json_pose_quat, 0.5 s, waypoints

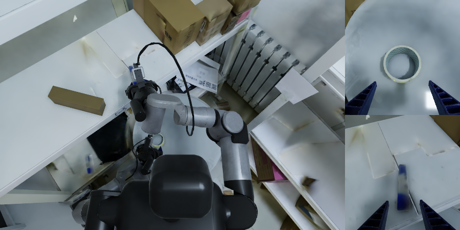R 501 143 581, 76 34 -56, 34 -93 -10, 50. L 329 117 103, 65 -21 -73, -26 -96 4, 84. Camera 48 -12 1430, 34 1 -94, 0 -100 -1
{"right": {"position": [0.501, 0.143, 0.581], "rotation": [0.126, -0.872, -0.132, -0.454], "gripper": 0.050}, "left": {"position": [0.329, 0.117, 0.103], "rotation": [0.067, 0.924, -0.115, 0.359], "gripper": 0.084}}

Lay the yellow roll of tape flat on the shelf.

{"right": {"rotation": [0.126, -0.871, -0.130, -0.457]}, "left": {"position": [0.333, 0.121, 0.105], "rotation": [0.055, 0.917, -0.134, 0.371], "gripper": 0.085}}
